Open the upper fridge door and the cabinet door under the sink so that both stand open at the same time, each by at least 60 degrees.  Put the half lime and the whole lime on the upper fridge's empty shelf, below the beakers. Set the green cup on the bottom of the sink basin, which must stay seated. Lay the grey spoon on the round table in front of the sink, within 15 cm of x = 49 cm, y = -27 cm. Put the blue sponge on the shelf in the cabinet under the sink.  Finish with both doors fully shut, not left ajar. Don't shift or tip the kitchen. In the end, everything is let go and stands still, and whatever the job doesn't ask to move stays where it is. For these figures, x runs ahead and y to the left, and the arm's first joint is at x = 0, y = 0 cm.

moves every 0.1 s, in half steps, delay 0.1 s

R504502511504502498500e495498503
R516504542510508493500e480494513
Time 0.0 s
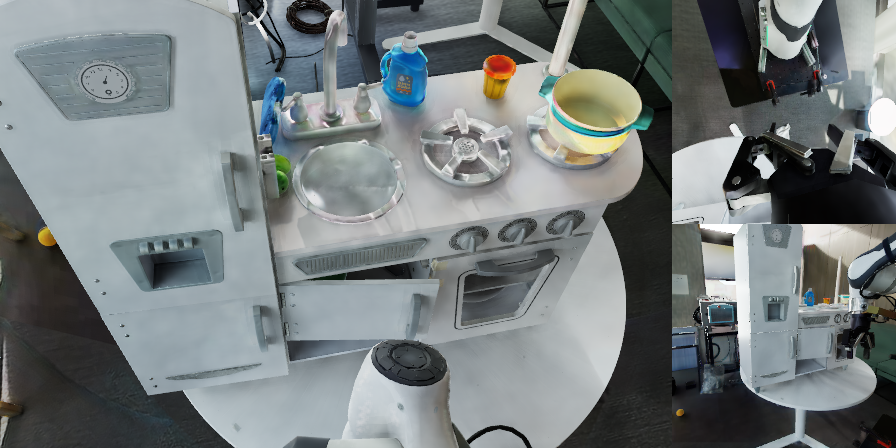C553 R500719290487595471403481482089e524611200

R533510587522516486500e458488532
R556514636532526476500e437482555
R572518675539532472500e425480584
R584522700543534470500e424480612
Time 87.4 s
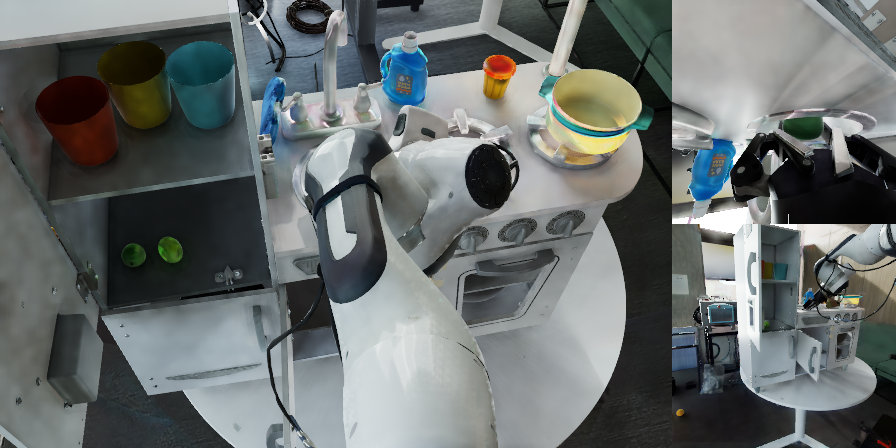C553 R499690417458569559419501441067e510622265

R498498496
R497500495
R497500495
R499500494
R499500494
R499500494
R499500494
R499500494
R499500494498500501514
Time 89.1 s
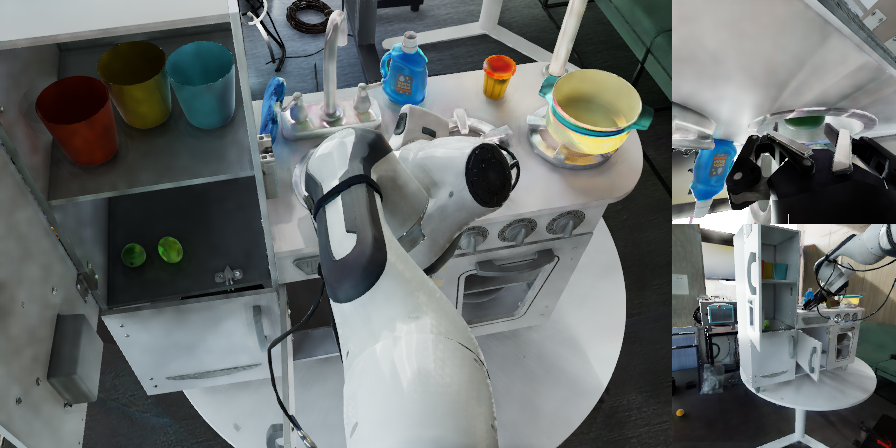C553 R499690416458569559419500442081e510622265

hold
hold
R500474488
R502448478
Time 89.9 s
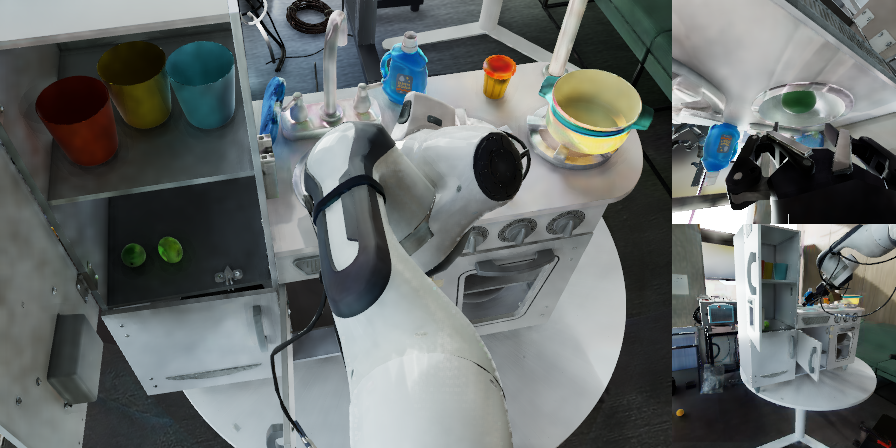C553 R500677411458568561419502442081e511617256

R521482400505502509500
R521498397508500511500
R524502398513502511500
R528502401516502509500
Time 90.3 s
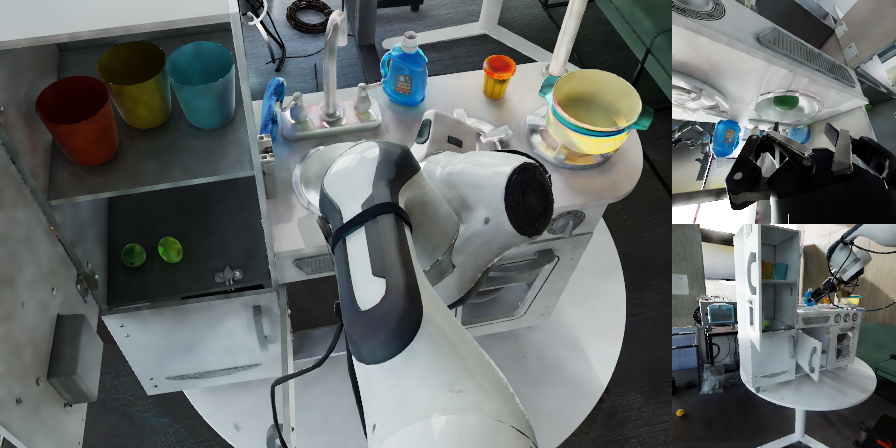C553 R503675397455565562418499442081e513612243

R529504402516504509506
R527506403518506508506
R527520412518508508505
R527534419517508507500
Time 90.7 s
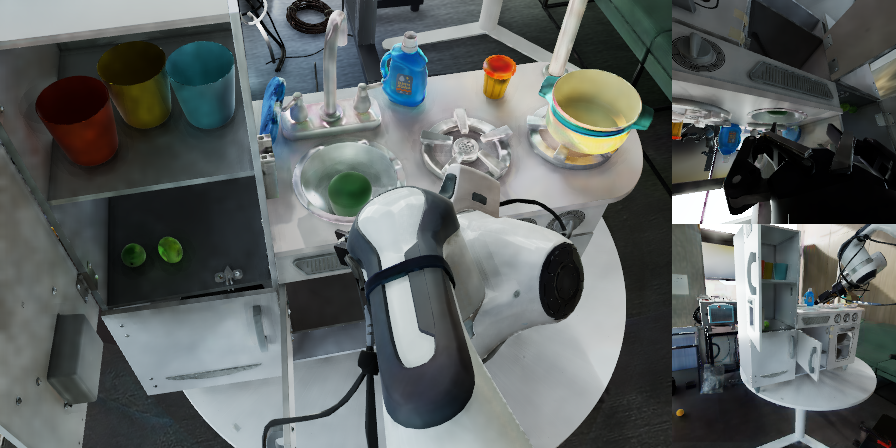C553 R506678382454557567417498444087e515609230

R524554439515510506500
R523568458514512504500
R517576481510514501500
R515580499509514500500
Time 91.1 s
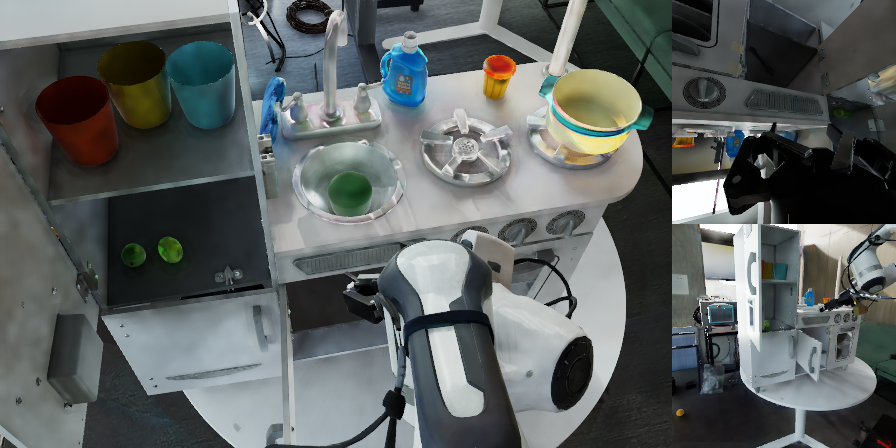C553 R508688374455553572415498448088e516609225

R514580513508514498500
R515584524508514498500
R518588529505516497500
R520592532505516497500
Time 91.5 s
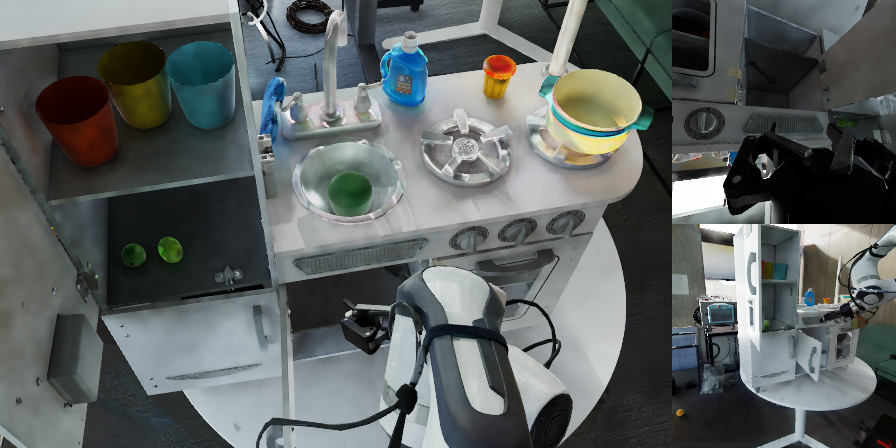C553 R508700373458550575412498453088e515609229

R519592535505516497500
R519592540507516496500
R514588551507516496500
R512576560508516498500
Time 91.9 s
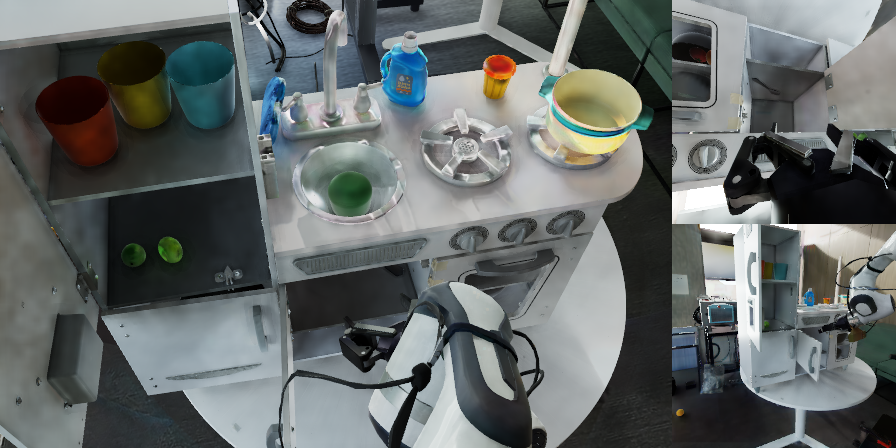C553 R509715373464550579409498459088e514611238

R509552563508512498500
R508540569508510498500
R509528570510510497500
R509524570510510497500
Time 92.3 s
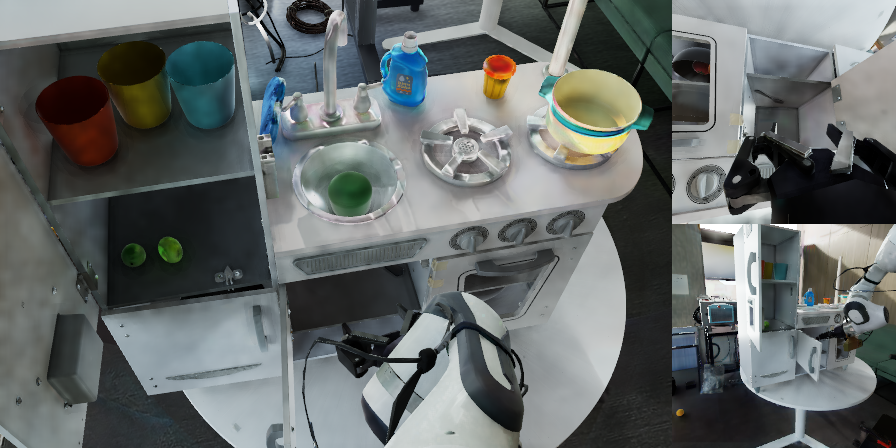C553 R509723377467549581407497464088e513613246

R509522566510510497500
R509518559508508498500
R509516554507508496500
R510512552507506496500
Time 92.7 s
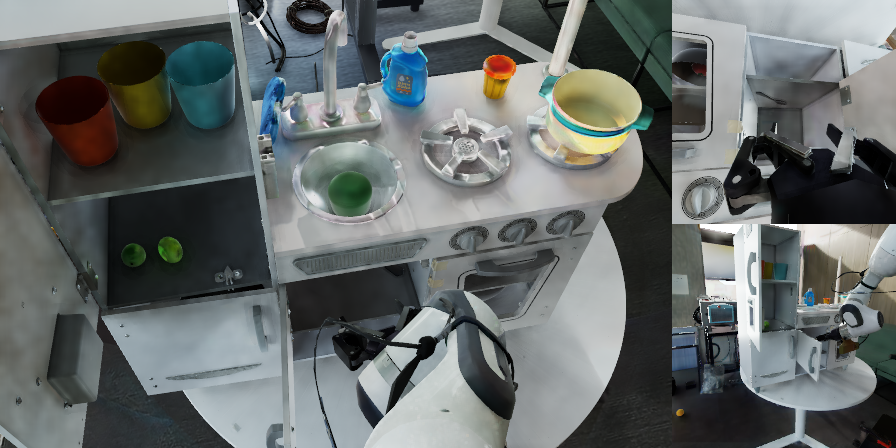C553 R508727381470548582406498467088e511615251

R510510552507506496500
R509510550508506498500
R509510550508506498500
R509508545507506496500
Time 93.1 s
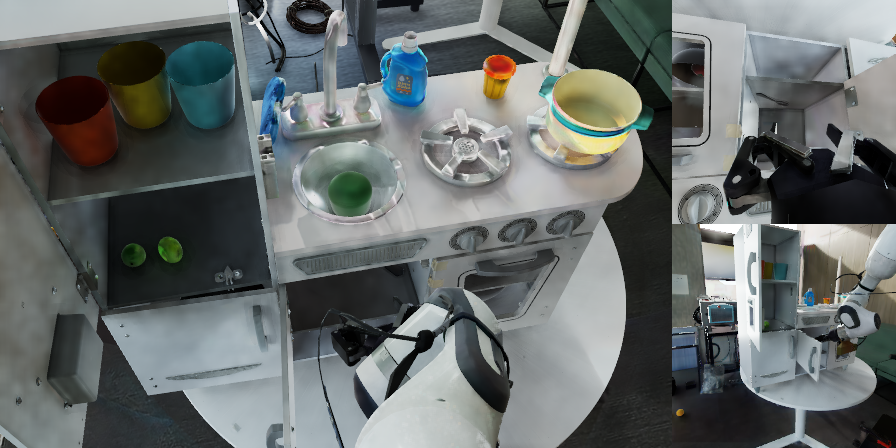C553 R508728383471547583405498469088e511616253

R510504540505504497500
R510500535505504497500
R512498534505504497500
R511498533505504497500
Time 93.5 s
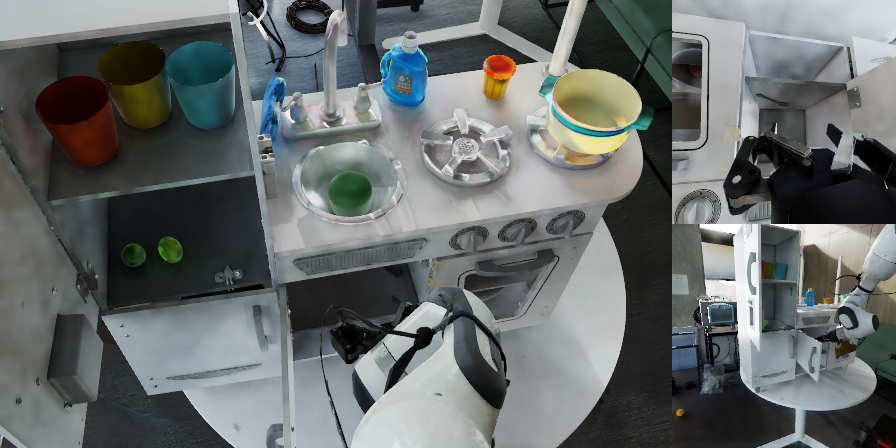C553 R508729384472547583405498469088e510617255

R511498533505504497500
R508500527505502497500
R506504519
R503504510
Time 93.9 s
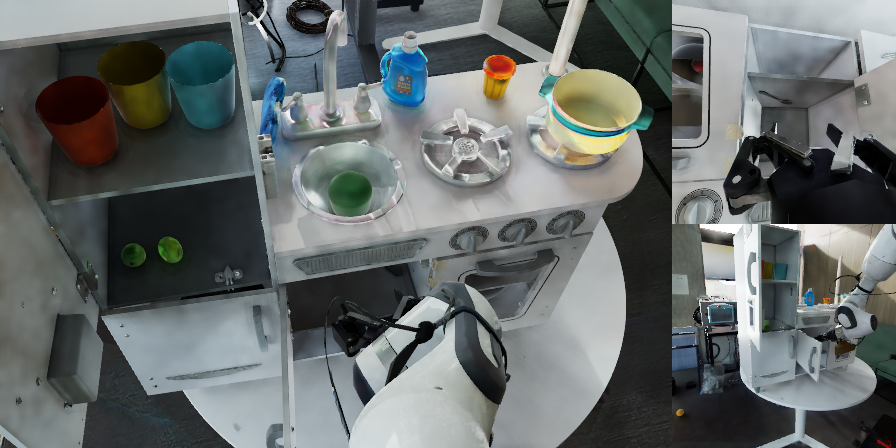C553 R509728388473546585405499470088e510617257

R502502504
hold
R499496498
R498496496
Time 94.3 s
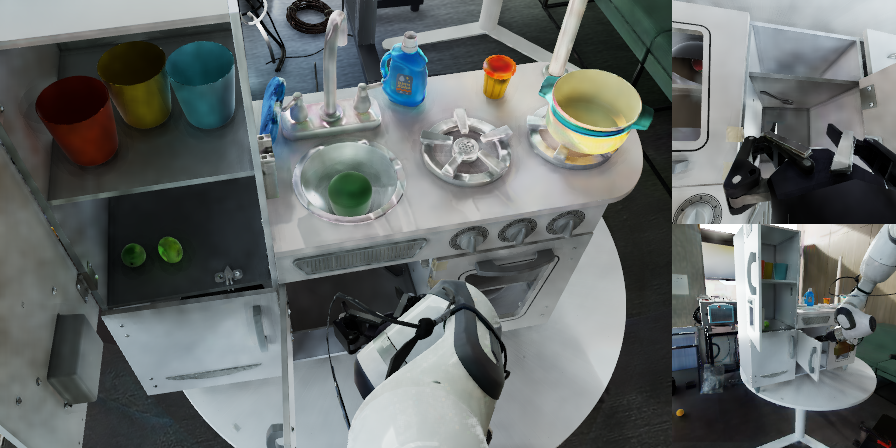C553 R509729389473545585405500470088e510618258

R498496496
R500496496
R500496496
R500496496
R500496496
R500496496
R498506513503502501500
R496514530504504500500
R494528551505508502500
R493544570507508501500
R493558583507508501500
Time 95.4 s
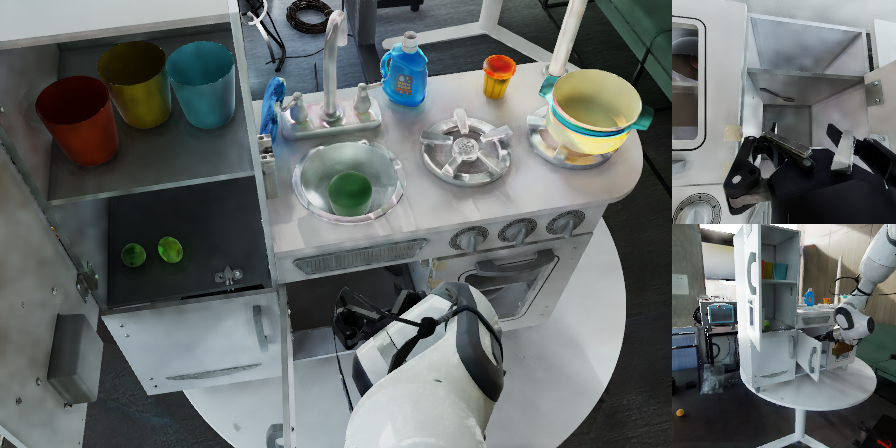C553 R509729393476542588404499473088e509620261

R492568591507508501500
R493570592506510499500e447574590
R494570594506510499500e438580586
R490566594506510499500
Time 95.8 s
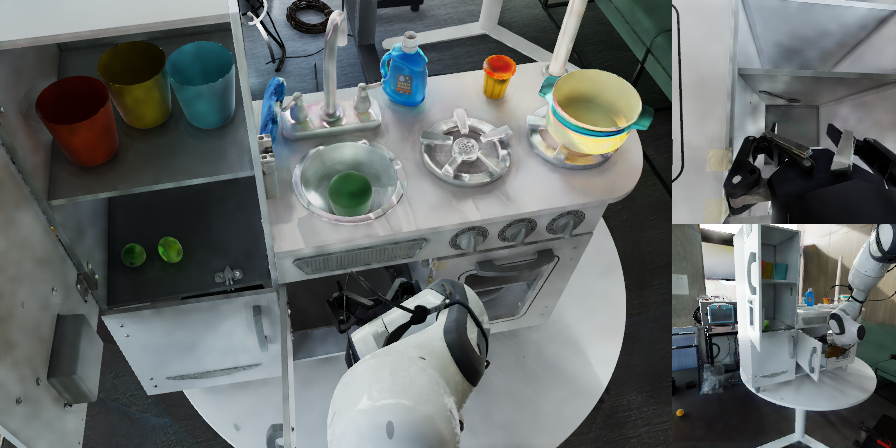C553 R508736404480537591402500479088e505627270

R486562592504508500500
R492552573503506501500
R497546565e450570550
R502540558e448564542
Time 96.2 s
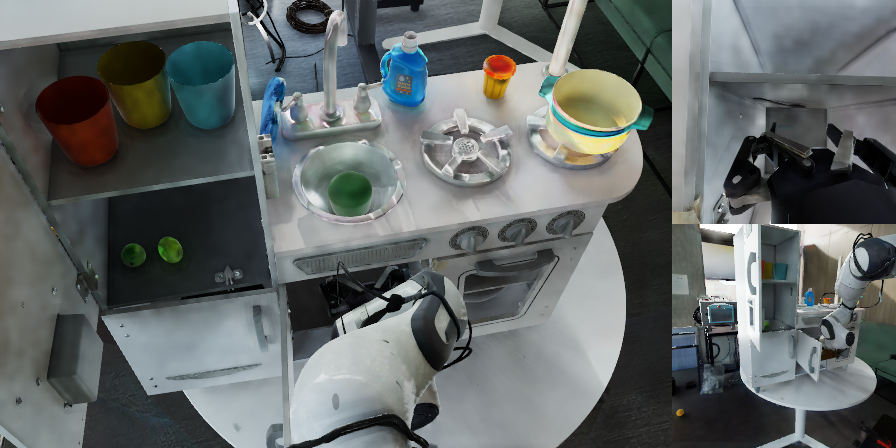C553 R506741414483534593402501482088e498635278

R496536552501502502500
R489534547
R491534534
R497532531e469544523
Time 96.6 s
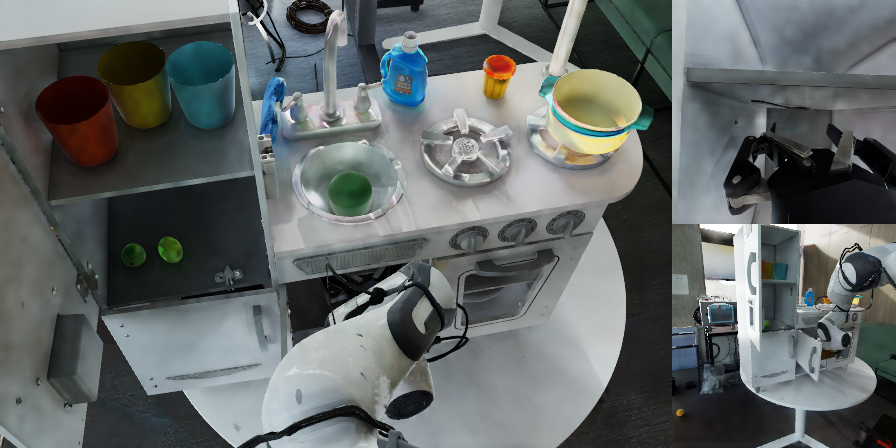C553 R506743419484532593402502482088e493641282

R499528528e469542522
R497528529
R492528527
R492530527
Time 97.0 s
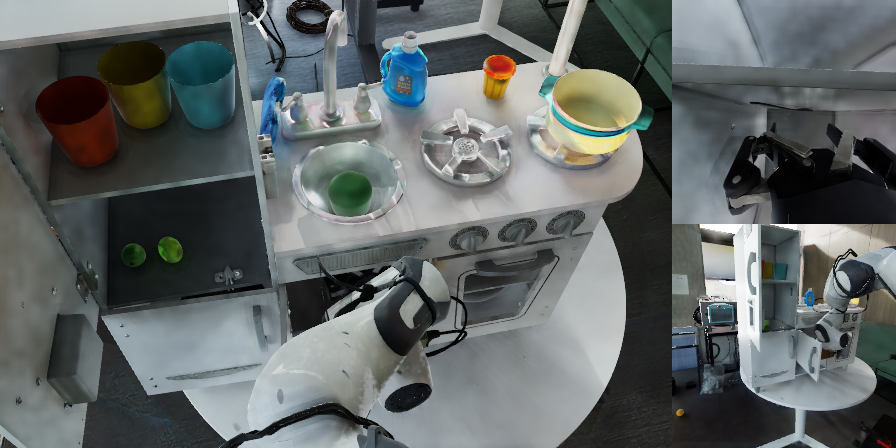C553 R506743422484532593402502482088e491644283

R496530523495502503500
R498530517495502503500
R500528512495504503500e484528513
R502528508493504504500e485524510
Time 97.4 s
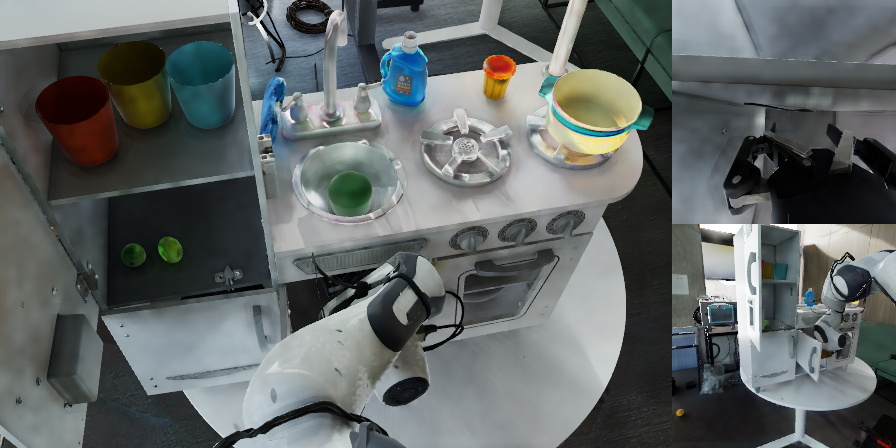C553 R505744425483531594402502482088e489646284

R500526504493502504500
R499526503493502504500
R499524503494502501500
R501518502
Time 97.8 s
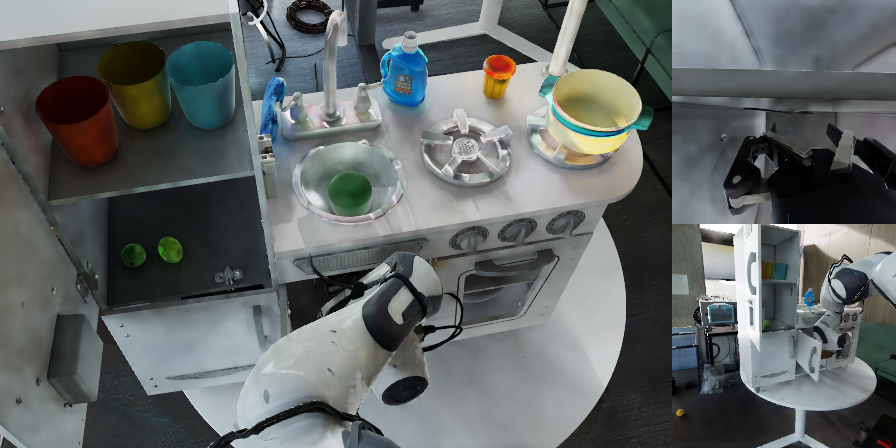C553 R505746425484532593401500483088e488648285

R501510502
hold
hold
hold
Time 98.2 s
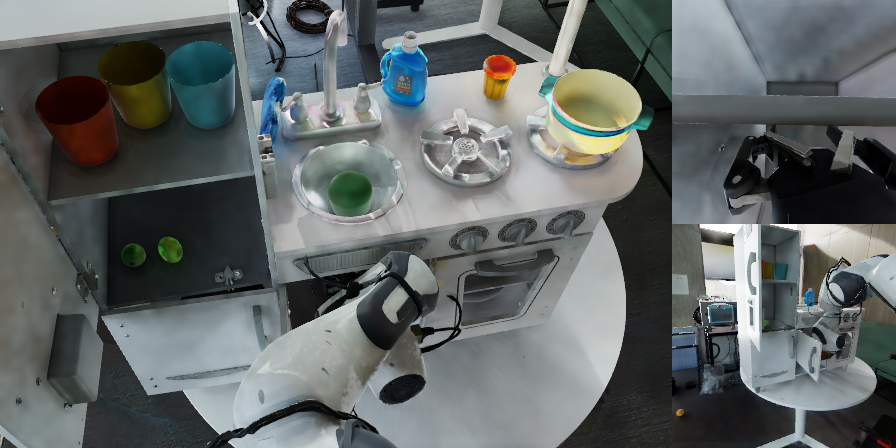C553 R505747426484533593401500484088e488649286

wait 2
R498498496
R498498496
R498498496
R498500496
hold
R499508498
R500516500
R500520500
R500524500
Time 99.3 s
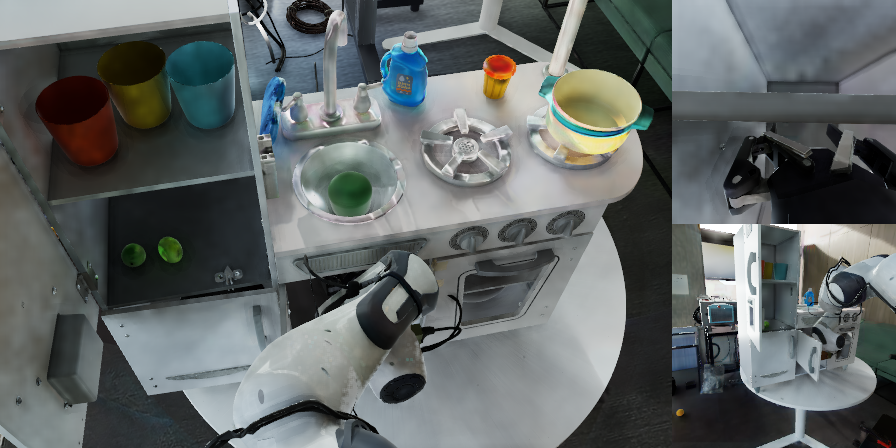C553 R505748425484534593401500483088e488650286

R499520503
R499514503
R499506498
R500502491501498502500
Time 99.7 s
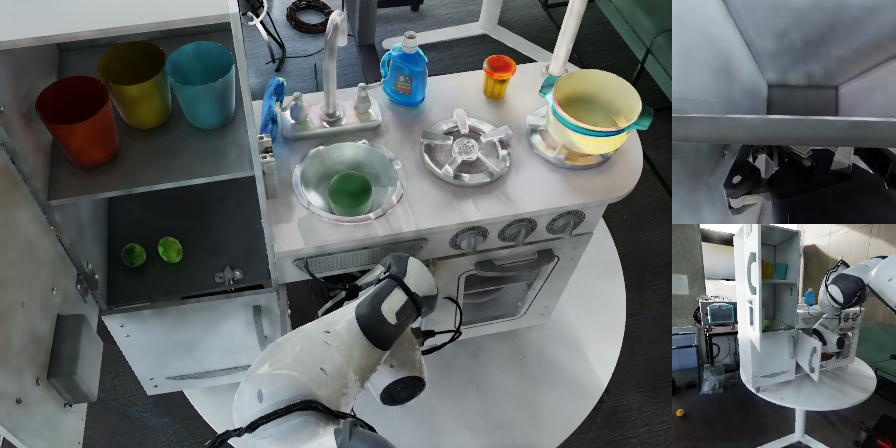C553 R506750425485535593401501483088e487650286

R502502483498496501494
R504500473498494501494
R503498464496492502486
R500498459497490504491
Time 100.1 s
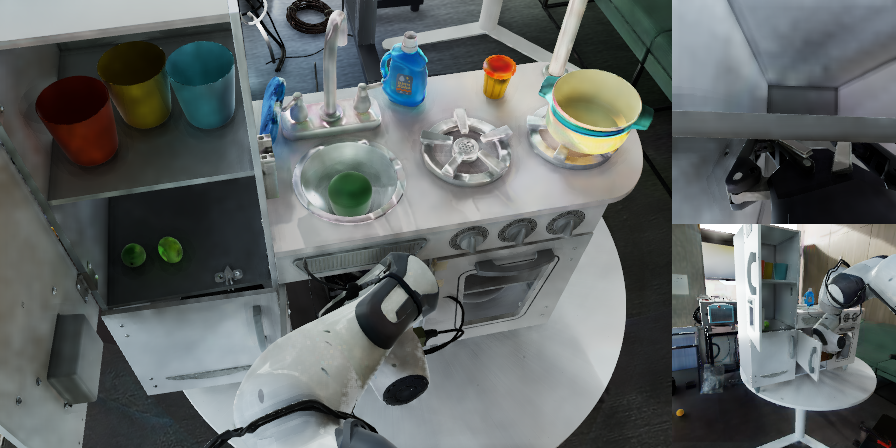C553 R506750424483536592402502482080e488649286

R498496455497488504483
R499496457497488504490
R499496464499490503492
R498496467499490503490
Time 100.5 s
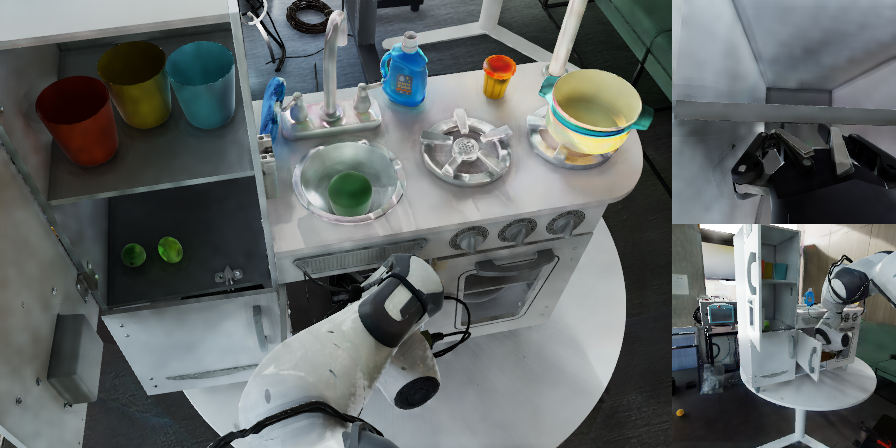C553 R507749420480539590403502477062e489647284

R494496469500488504490
R495496473500488504493
R496496472498488505490
R495494473498486505490
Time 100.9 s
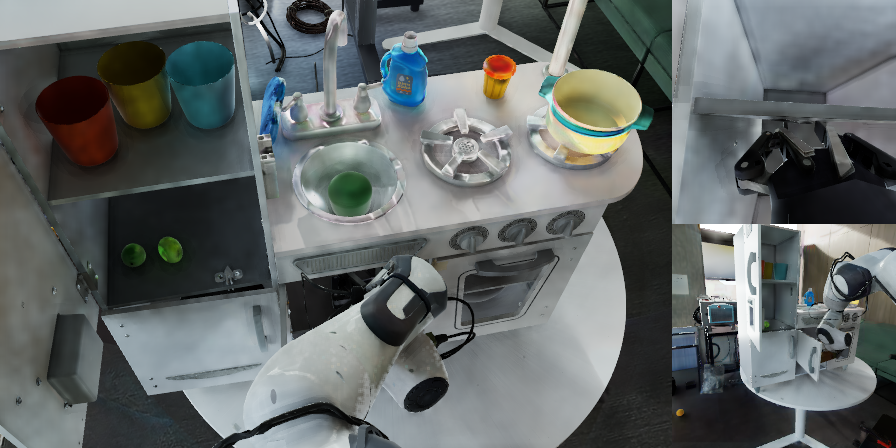C553 R506749418476540588404502473053e490645283

R494496476500488504480
R497498481502492504489
R496498484503494505491
R495500487503496505500
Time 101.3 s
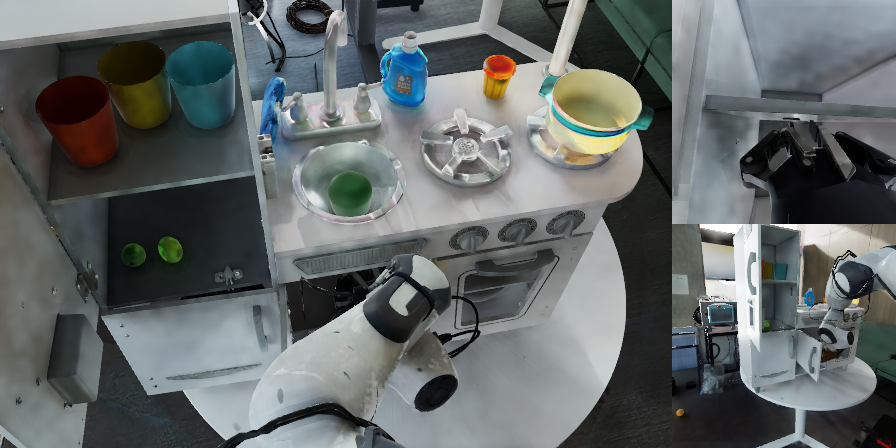C553 R506749416473542587405502469032e490644283

R496500489503496505468
R496500489503496505468
R496500489503496505468
R499500489502498504478
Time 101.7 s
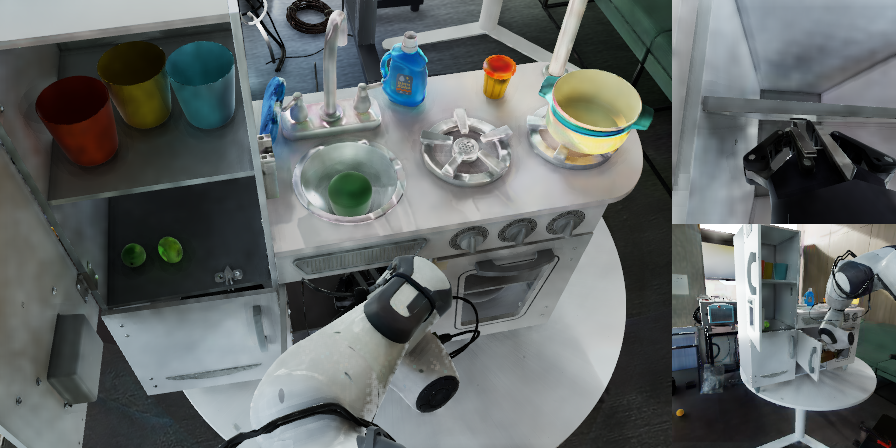C553 R505749416471541587405501468013e491643283

R500500491501500502487
R499500494500500500488
R498500496500498500488
hold
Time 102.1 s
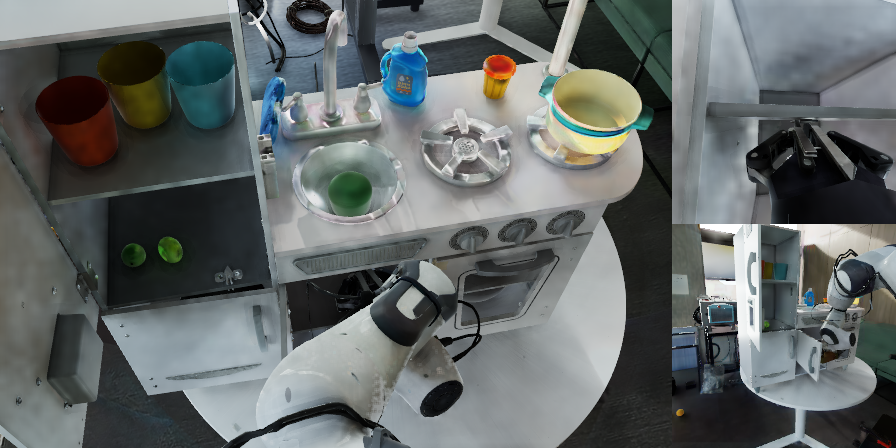C553 R506749415471540587405499468013e492643282

hold
hold
hold
hold
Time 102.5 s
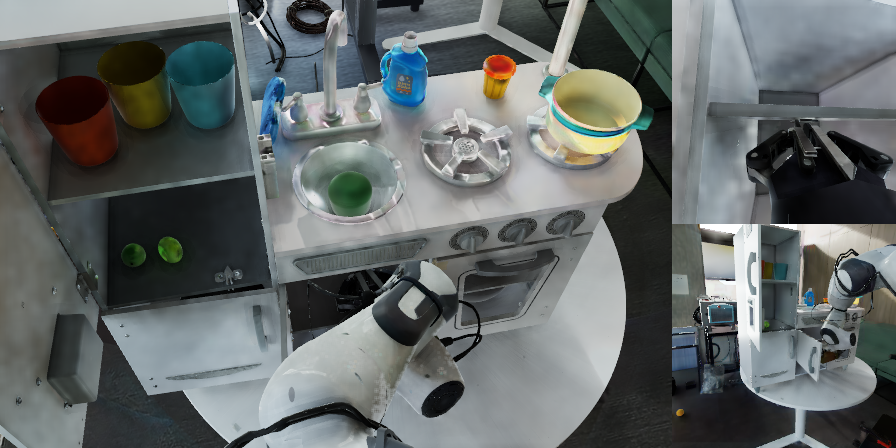C553 R506749414470540587405500468013e492642282

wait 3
R501486490
R505470477
R513468452500494500490
R521468429502490499490
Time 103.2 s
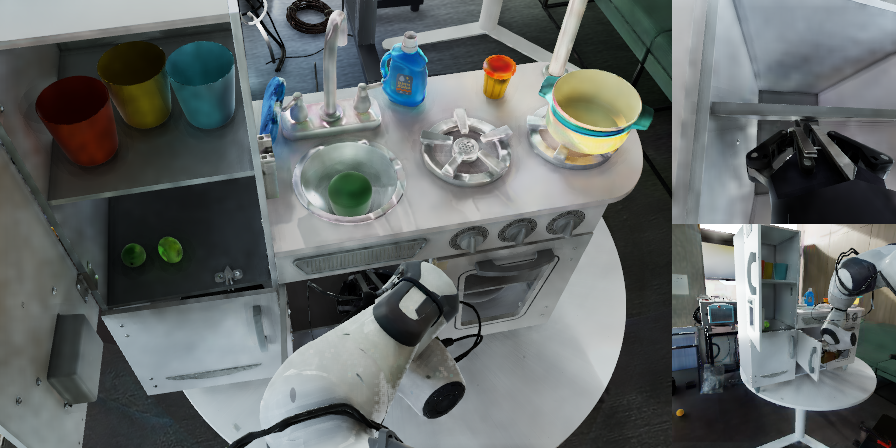C553 R506748411468541585406500465013e493639280

R528470414503486501490
R538474406503486501490
R540474403504484503490
R539474404504484503490
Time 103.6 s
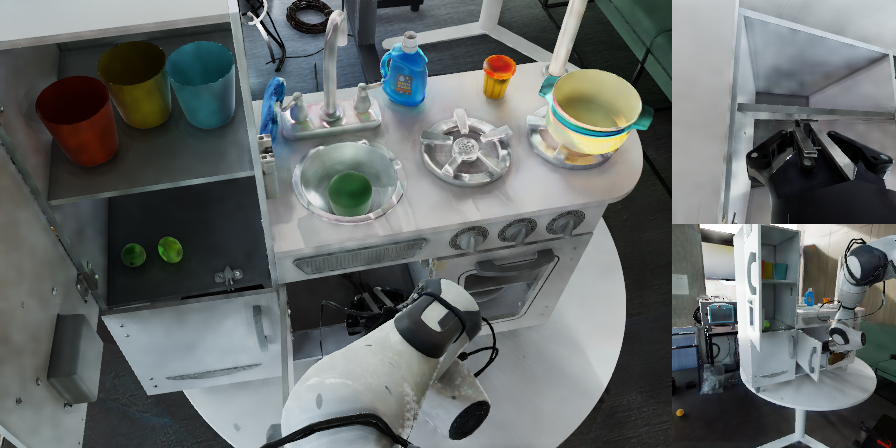C553 R510748398461542582410500457013e498633276

R537474405504484503490
R536474407504486503490
R537474409503486501490
R538474411503486501490
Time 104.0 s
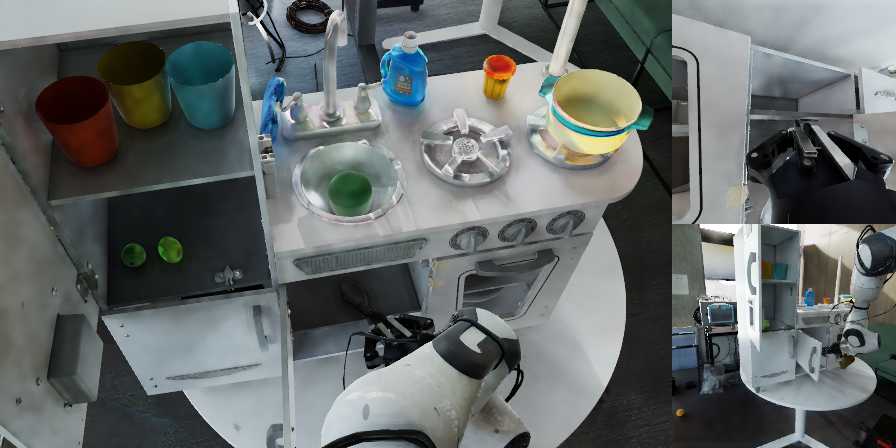C553 R513748385453542578414499449013e502628272

R541472412503486501490
R542472414505486502490
R544474414505486502490
R545476416505486502490
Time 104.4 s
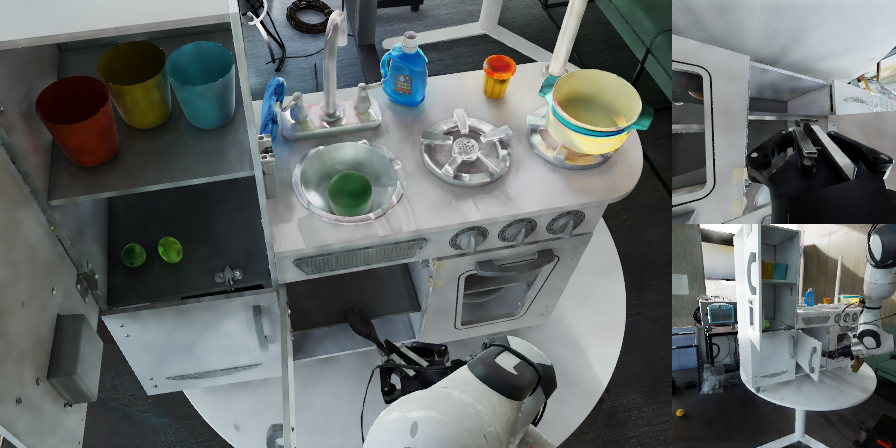C553 R516747371445541573420499440013e507625268

R544494421502486499490
R543510429501486497490
R535536451500488496490
R530558472497488495490
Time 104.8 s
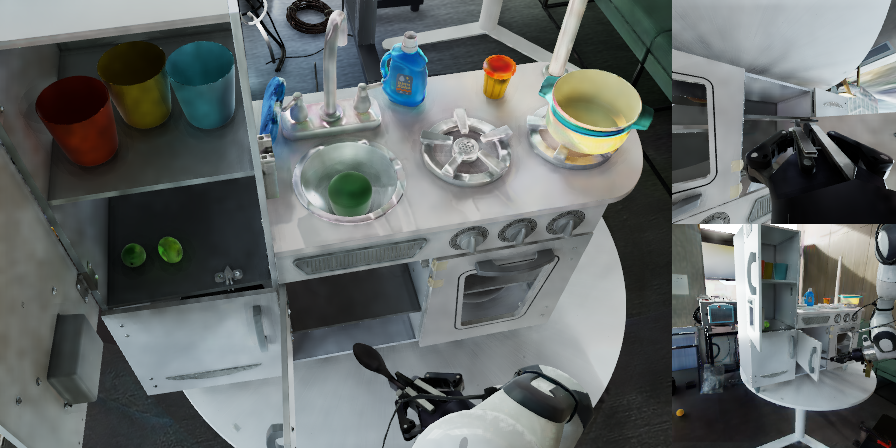C553 R520749358439541567426499433013e511624267

R527580492495488491490
R526598506493488490490
R526606515492488489490
R526610522492488489490
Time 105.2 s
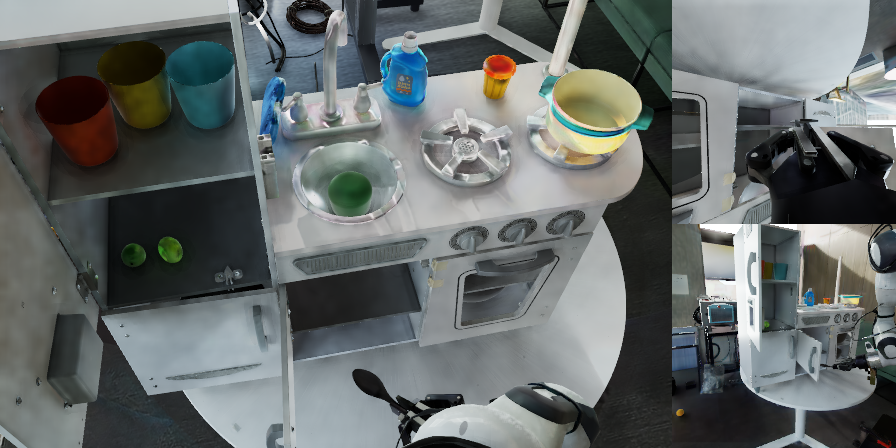C553 R520761353435545561431499428013e511630274

R530612525493488488490
R530610527493488488490
R530608527494490489490
R531600528494490489490
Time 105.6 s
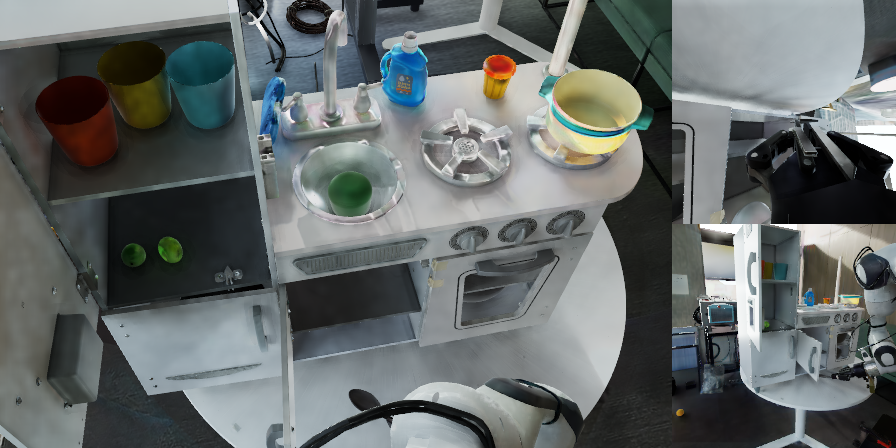C553 R519776352433550555436498423013e510640283

R531582528497494490490
R531570531498496492490
R529558532501500493490
R528548535e485562535
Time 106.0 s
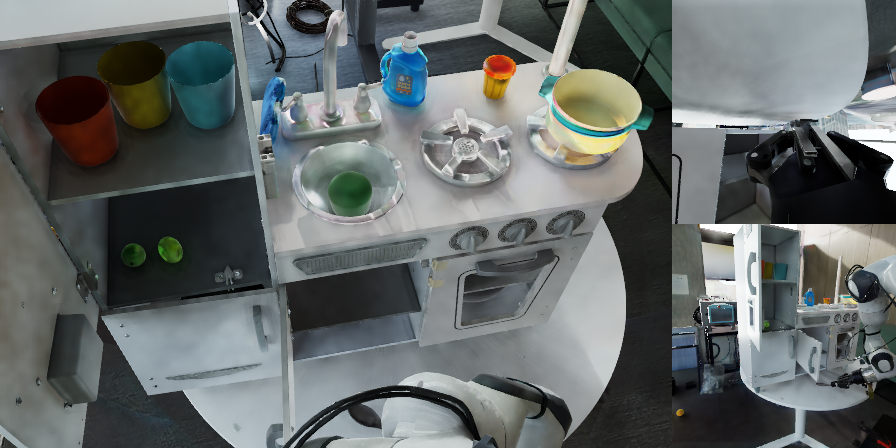C553 R520785352432552551439498421013e509648289

R528542535e482558530
R529534532503504496490
R529532532502502495490
R529528532502502495490
